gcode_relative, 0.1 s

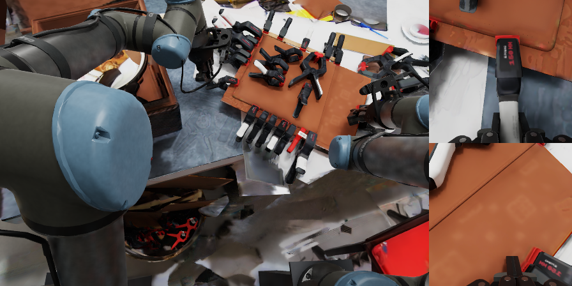R 494 -483 40, 53 1 -85, 30 -94 18, 0. L 617 -39 57, -5 -23 -97, -98 20 0, 20. Camera 82 -17 768, 41 -3 -91, -4 -100 2

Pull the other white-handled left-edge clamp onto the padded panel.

T2 G91 G1 X0.1 Y1.0 Z1.1 A0.3 B-0.1 C0.0 S0.3
